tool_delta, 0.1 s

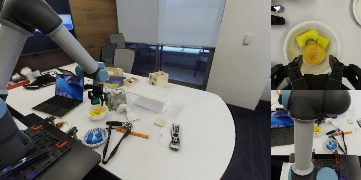R -301 540 856, -15 97 -20, -99 -14 9, 58. Camera 641, -2 45 89, 100 4 0

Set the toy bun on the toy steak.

R497496517501500501523
